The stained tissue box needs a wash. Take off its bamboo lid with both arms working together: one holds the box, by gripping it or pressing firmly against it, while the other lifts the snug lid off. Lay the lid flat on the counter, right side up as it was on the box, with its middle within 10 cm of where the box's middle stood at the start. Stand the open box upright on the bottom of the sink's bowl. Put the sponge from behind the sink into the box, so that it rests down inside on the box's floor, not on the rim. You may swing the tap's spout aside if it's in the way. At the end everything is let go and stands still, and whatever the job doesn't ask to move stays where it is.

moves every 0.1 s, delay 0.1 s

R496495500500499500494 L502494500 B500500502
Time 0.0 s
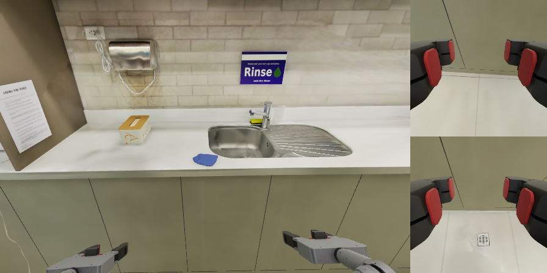C526 R606697398504568574600495500106e615639250 L391715393495566575600503504106e393641242 E500526

R492492501500498501494 L506491498
R491491501501498501505e520495504 L506489498
R491490501501498501500e525494504 L507490498498501500500
R492491501500497500500 L507490498
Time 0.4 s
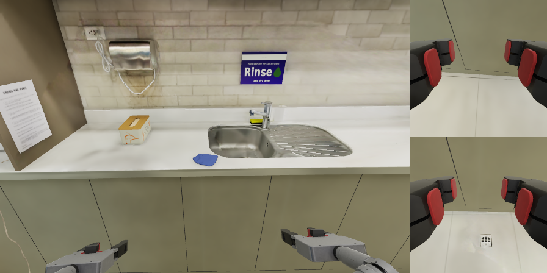C526 R602693398501567574600497502100e618639251 L392711394495567574600503504106e393641242 E500526

R493491501 L508489498
R492491501501498501505e518493505 L507489497
R491491501501497501500e524491505 L507489498
R495495500 L505495498
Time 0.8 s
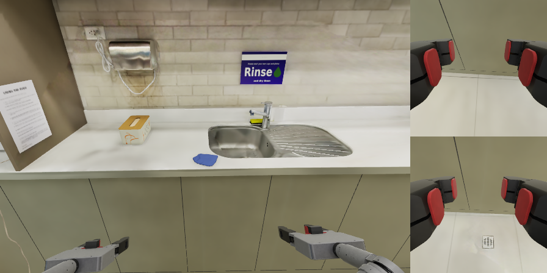C526 R598689398497566575600498505099e624637252 L394705394495567574600503504106e394641244 E500526

R495495501500499500496 L505495498
R493492501500499501500 L506491498498500500500
R492491501500498501506e515493507 L507490498
R491491501501497501500e518491507 L507489498
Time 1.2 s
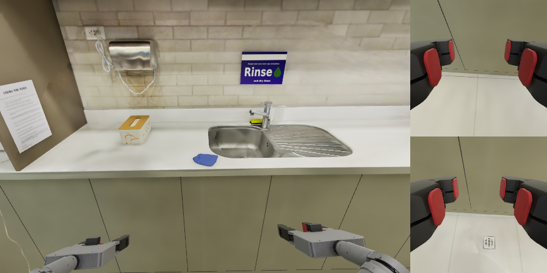C526 R595686398495566575600499507093e627635254 L396701394495568573600503504106e394641246 E500526

R492491501501497500505 L506489498
R492491501500498500505 L506489498
R492490501500498501500 L506489498499501500500
R492490501e510494506 L507489498
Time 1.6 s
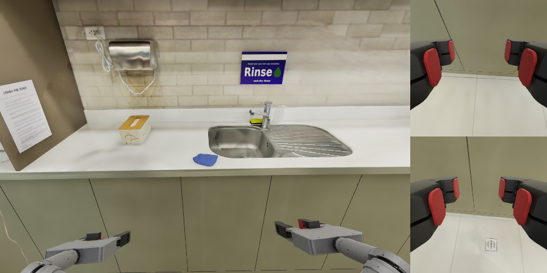C526 R591681398492565576599500511090e631633256 L398695394495568573600503504106e395641248 E500526

R496495501500499500506e510494505 L505495498
R496495501501498500495 L505495498498500500500
R493492501501498501494 L506491498
R492490501500498501500 L506489498
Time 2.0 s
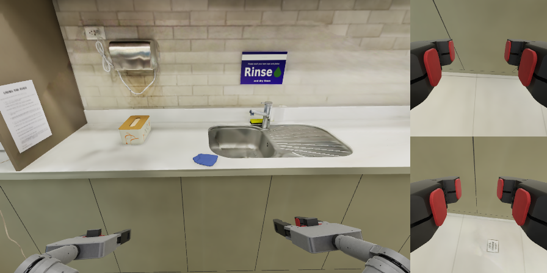C526 R588678398489564576599501513085e634632258 L399691394495569572600503503106e396641251 E500526

R491490501500498500505 L507489498
R492490502501498500500 L507489498
R492491501501498501500e509494506 L506489498
R492491501500498501500e510493507 L506489498499501500500e497497511
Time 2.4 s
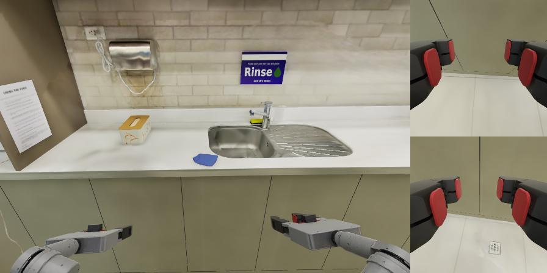C526 R584673399486563576599502516084e634631260 L401685394496570572600503503106e397640254 E500526

R493490501500497500506 L507489498e497497512
R496494501 L505494499
R495495501500499500494 L504495499499500500500
R492492502501499501500 L505491498
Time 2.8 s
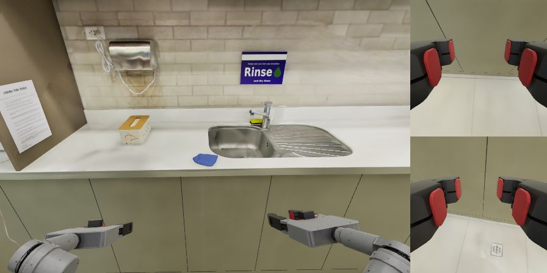C526 R581669399483563576598503519077e636629263 L403681394496570571600504502106e397639258 E500526

R492491502501498501507 L507489498498500500500
R492490501500498501500e506494506 L507489499
R492490501500498501500 L506488499
R492490502501498501500 L506489498e497496510
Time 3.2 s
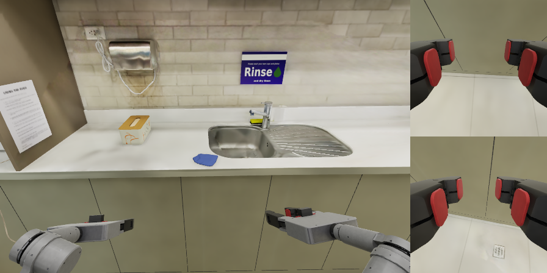C526 R577665399480562576597505522077e637628265 L405675394496571570600503503106e399638263 E500526

R492491501501498500506 L506489498e496496511
R492491501500497500500 L506489499499501500500
R496495501 L504495499
R495494501501499501496 L504494498
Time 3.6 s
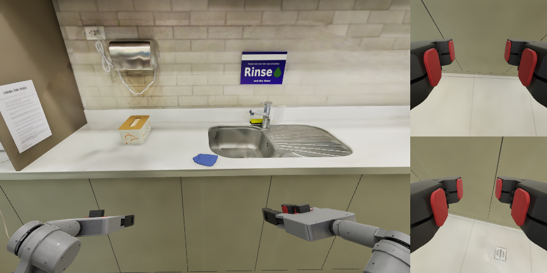C526 R573661399477561576597506525078e637627267 L406670394496571570600503503106e398636267 E500526

R493492501501499501500 L506490498
R492491502500498500509e505493508 L507489499499500500500
R492490502500497500500e506492509 L507488499
R492490501501498501500 L506489498499501500500e499493514
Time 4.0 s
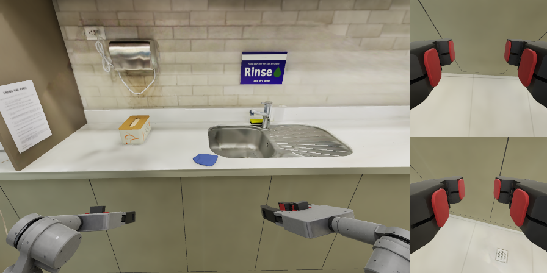C526 R570658400474560576596506528070e638626269 L408665394496572569600503502106e400634271 E500526

R492490501501498501507 L506489499e497492515
R492490502 L506488499498500501500
R492490502501498501500 L506488499
R496495501e506494503 L504494499
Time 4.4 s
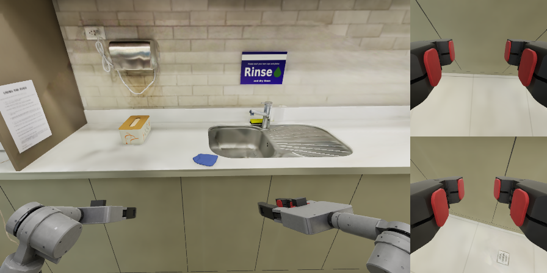C526 R567653400472559576595507530071e638624272 L410659394496573569600504502106e400631277 E500526

R495495501500498500500e506493506 L504495498
R493492502500498500494 L505491498
R492490502501498501492 L506489499e497492512
R492490501 L506488499499501500500e496491513
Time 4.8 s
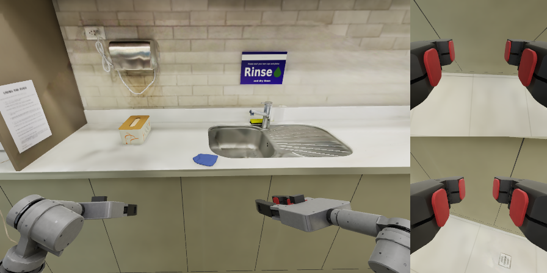C526 R564650400469558575594508533064e639623274 L412656394496573568600504502106e401629281 E500526

R492490501500498500508 L506489499
R492489502500497501500 L506489499
R491490502 L505489498
R491490502501498501506 L506488498498500500500
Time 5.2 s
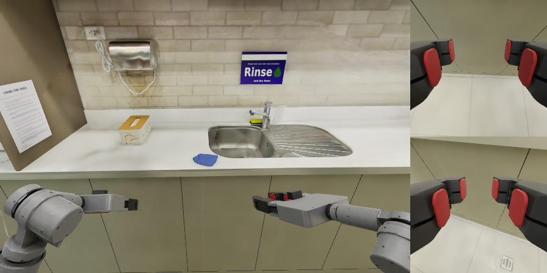C526 R559645400465557575593509536065e639621277 L413650395496573568600504502106e401625286 E500526

R496495501501499500507e505494503 L504494499e497492510
R496495501500499500492e505493505 L505494500e495493508
R493492502500498501493 L505491498
R492490502501498501500 L506489498
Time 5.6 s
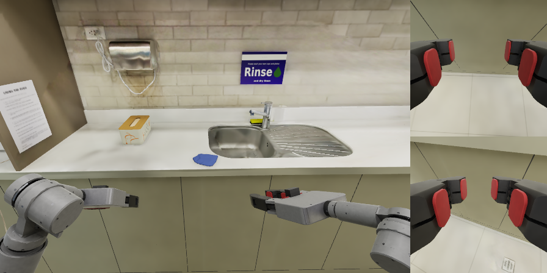C526 R556642400463556574592510538058e639619279 L415646394496574567600504502106e401621290 E500526

R492490501501498500508 L506488500
R492490501501498500500 L506489499499501500500
R491489502501498501500 L506489499e498487512
R491490502500498501500 L506488499e497487512
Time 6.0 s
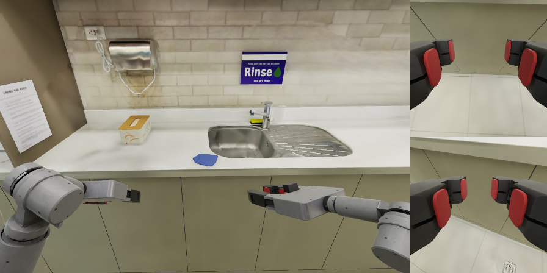C526 R553637401460554574591510541058e639618281 L417640395497574567600503501106e403617295 E500526

R492490502500498501507e504491508 L505488499
R496495501e506493504 L503494499
R496495501501498500492 L504495498498500500500
R493492501 L506491498
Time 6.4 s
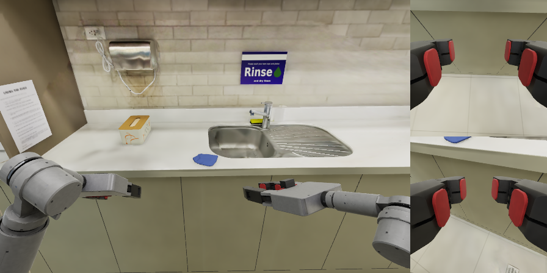C526 R549633401457553573589511544053e640615284 L418635395497575566600504501106e403613298 E500526

R491490501500498501511 L506489498e498487510
R492491502500498501500 L506489498e496487510
R490491501501498501500 L505489498
R490490501501498501500 L506489498499501500500
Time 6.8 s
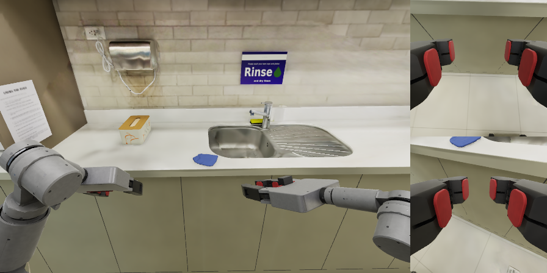C526 R546630401455552572588512546052e639614286 L421630394497575566600503501106e403607302 E500526

R491491502501498501507e503492506 L506489498
R492491502501498501500e504491506 L505490498
R492492501500498501489 L506490498499500501500e498485509
R491494499500498500494 L507490497e496483510
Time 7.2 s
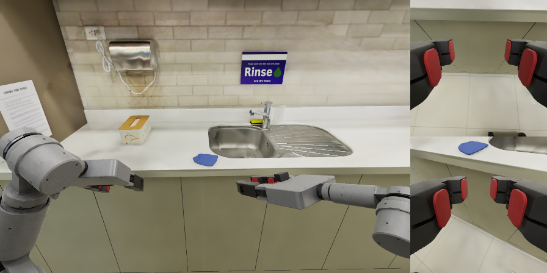C526 R541626401451550571586513550047e639612288 L423624394498576565600503500106e405602305 E500526

R489493499501498500511 L508489497
R489493499501498501500 L507489497499501500500
R489493500501498501500 L507490496
R489494500500498501500 L507490496498500500500
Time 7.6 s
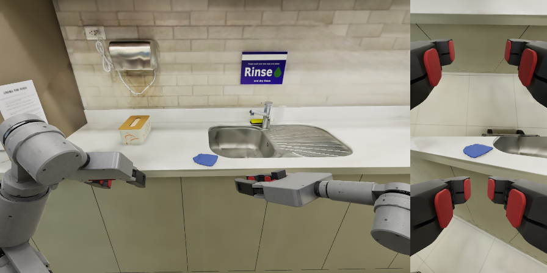C526 R537623400449550571585513552042e638611290 L426619393498577564600504500106e405596309 E500526

R489493499500497501509 L506490497e496482508
R493495500 L505492497e491486507
R492496499501499500486 L505493496
R489497498501499500491 L507491496
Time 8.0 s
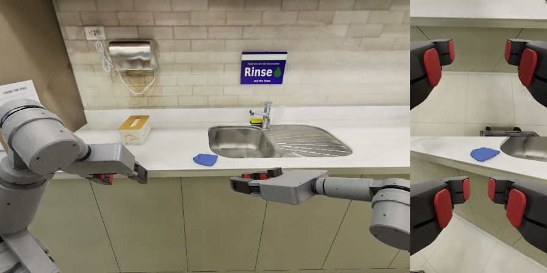C526 R532620399446549569583513555035e637610292 L428614392498577563600503500106e405590311 E500526

R488497498500498501514e501496503 L508491495
R489496498500498501500e502495503 L508491495499501501500e498484505
R488496498501498501500 L507490495e495481506
R488496498 L507490495499500500500
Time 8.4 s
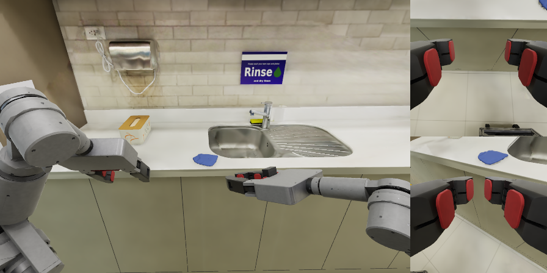C526 R527619397444547568581514557031e636609293 L431610391498578563600503499106e406585313 E500526

R488496498501498501508 L507491495
R492498499500498500505 L505494496
R492498499500499500486 L505494497499500501500e495485504
R490498498501499501490 L507492496e494482504
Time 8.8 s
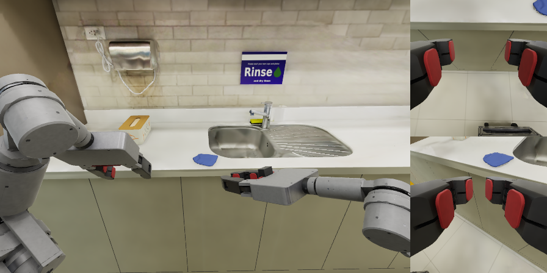C526 R522617396442546567579514559027e634609294 L434605389498578562600503499106e407579314 E500526

R488497497501498501506 L508491495498501500500
R488497497500498501514 L507491495
R488498497500498501508 L508490494
R487498497 L508491494
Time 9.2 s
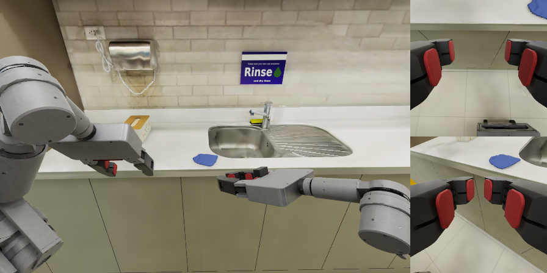C526 R517616394439545566578515561028e632610295 L437601388498579561600503498106e407572315 E500526

R487498497501498500500 L507491495e496482502
R491498499501498500507 L505494497e491483502
R492499499500499501500 L504494497499500501500
R489498498501499501489 L506492496
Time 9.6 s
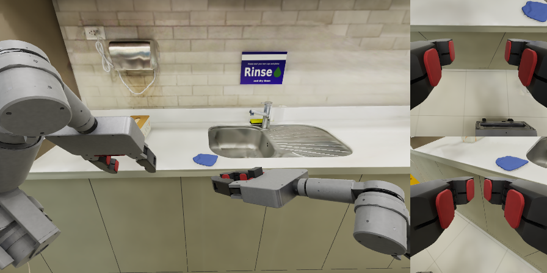C526 R512615393437544564576515564029e630610296 L439597386498579561600503499106e407566316 E500526

R488497497501498501486 L508491495
R488498497500498501505 L508490495499500500500e503484500
R488497497501498500506 L507491495e512490498
R488498497501498500506 L507491495
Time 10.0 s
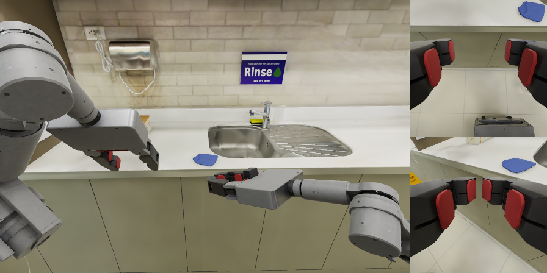C526 R507614391435542563574516566014e628610296 L443592384498580560600503498106e410561316 E500526

R488498498500498501508 L507491496499500500500
R491498499500499501509 L505494496
R493498499501499500496 L503499498
R492499498501499500494 L501502499
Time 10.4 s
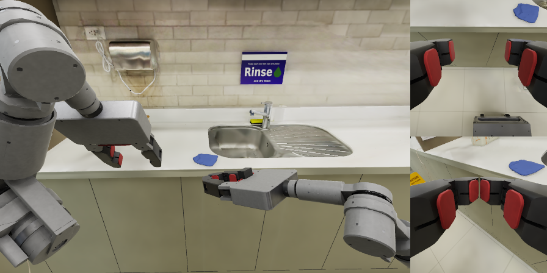C526 R502613389433541562572516568005e626610297 L446588383499581559600503498106e419561314 E500526

R492499499 L500502499
R493498500500499500500
R494499499 L500502500
R495500499500499501500
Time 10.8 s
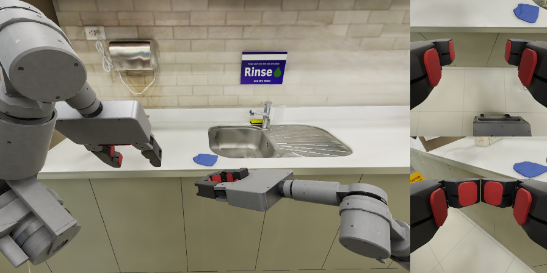C526 R499613388432541561571516569002e624610298 L445588383499581559600503498106e420561314 E500526

R496499500
R496499500
R497500500
R497500500500499500500
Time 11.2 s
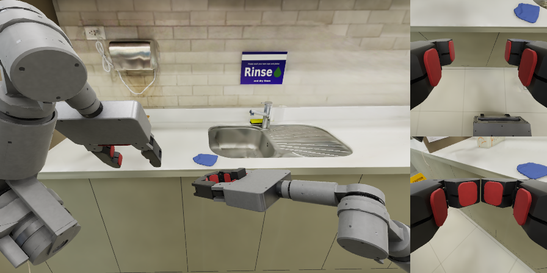C526 R496612387431540560570517569002e623611298 L445589383498581559600503498106e420561314 E500526

R497500500
R497500501
R497499501
R497499500501499500500
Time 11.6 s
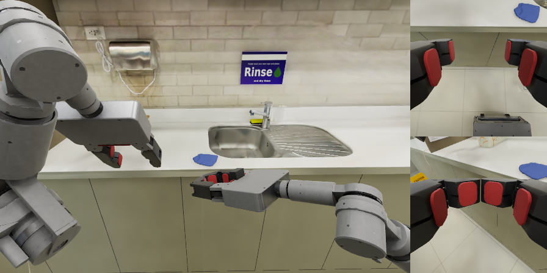C526 R495612387430540559569517570002e623611298 L445589383498581559600503498106e420561314 E500526

R497500500
R497500500
R497500500
R498500501
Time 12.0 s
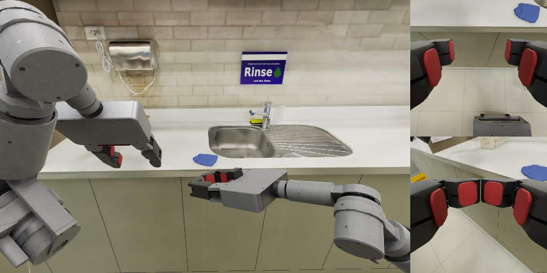C526 R493611386430539559569516571002e622611298 L445589383498581559600503498106e420561314 E500526

R498500501
R498500501500499500500
hold
hold
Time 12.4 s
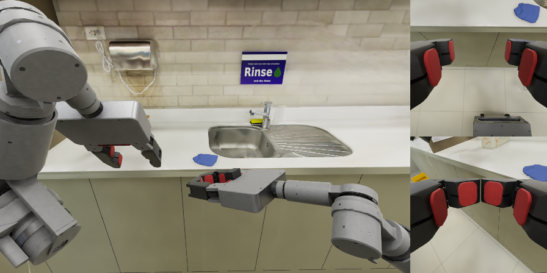C526 R492611386429539559568516571002e621610299 L445589383498581559600503498106e420561314 E500526

hold
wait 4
Re510491503
Re520481507
Re523475508
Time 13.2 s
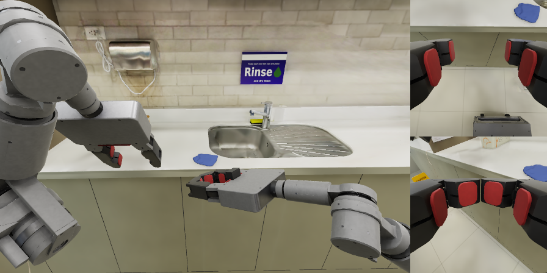C526 R492611386429539559568516572002e623608300 L445589383498581559600503498106e420561314 E500526

Re523472508
Re524468508
R502502500e525463508
R503502500e524459508
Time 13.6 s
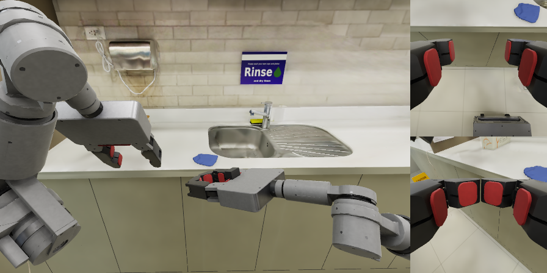C526 R491611386429539559568516572002e630599303 L445589383498581559600503498106e420561314 E500526

R503503500e522457508
R503504500
R504504501
R503504500
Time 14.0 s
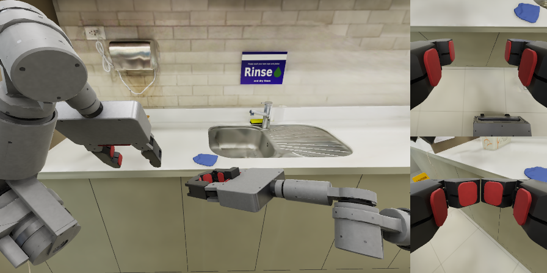C526 R491610386429539559568515572002e635590305 L445589383498581559600503498106e420561314 E500526

R502503499
R501502500
hold
hold
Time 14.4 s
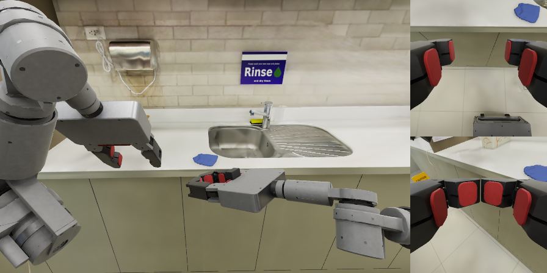C526 R492611386429539558568516572002e636587306 L445589383498581559600503498106e420561314 E500526

hold
hold
B504502500
B509504500
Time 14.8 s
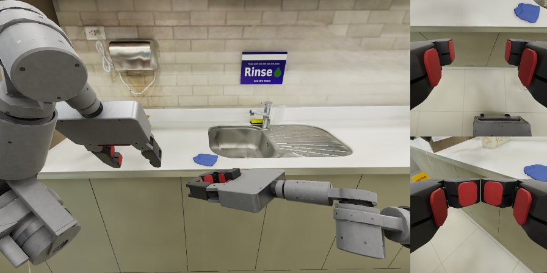C526 R492612386429539558568516572002e636587306 L445589383498581559600503498106e420561314 E500526

B513506500
B517508500
B518508500
B519508500
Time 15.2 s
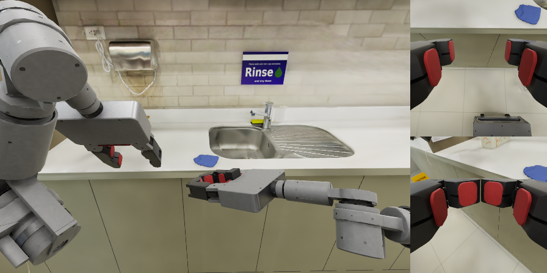C526 R490612387430539559569516571002e634587305 L443589384499581559600503497106e417561316 E500526

B519508500
B519509500
B519509500
B518509500
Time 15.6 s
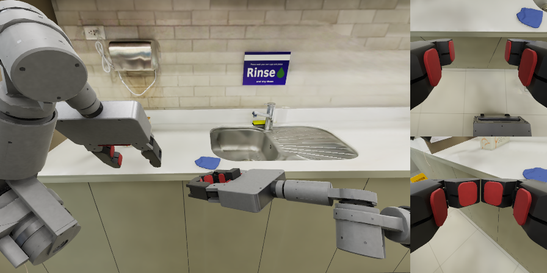C526 R491610387429539559568516571002e636585306 L445587383499581559600503498106e419559315 E500526

B518509500
B518509500
B518508500
B519508500
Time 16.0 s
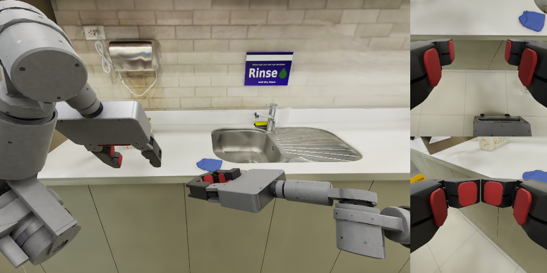C526 R490609387429539558568516572002e635584307 L444586383498581559600503499106e418559315 E500526

B519508500
B519509500
B519509500
B519509500
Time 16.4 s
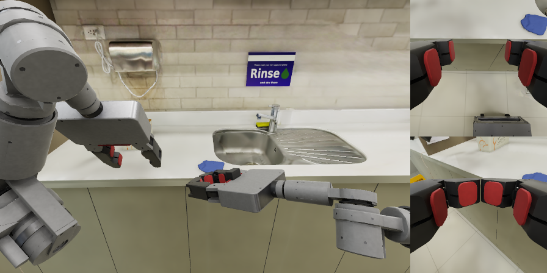C525 R493611384429539559568516571002e637586303 L446588381499581559600503498106e420560313 E500526

B518509500
B518508500
B518508500
B519508500
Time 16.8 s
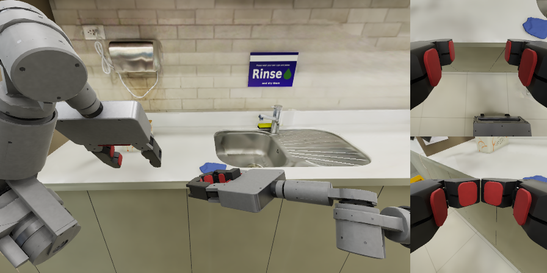C526 R488614387430539559568516571002e632589305 L442591384499581559600503497106e416563315 E500526

B519509500
B519509500
B519509500
B518509500
